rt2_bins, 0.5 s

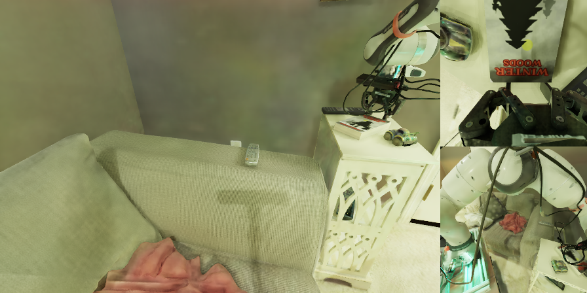R 581 -454 19, 0 1 -100, 99 -15 0, 61. Camera 288 502 391, 71 -48 -51, -58 -81 -5

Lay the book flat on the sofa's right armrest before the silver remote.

0 150 153 128 128 129 184 75
